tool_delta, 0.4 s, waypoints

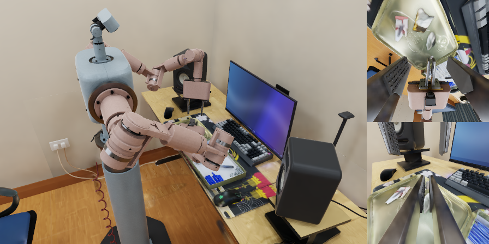R 67 849 1224, 26 25 93, 96 2 -28, 6. L 66 800 1264, -5 96 -26, 98 -1 -22, 68. Camera 953, 0 56 83, 100 0 0

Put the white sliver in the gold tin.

R499493498502500500498 L500500500
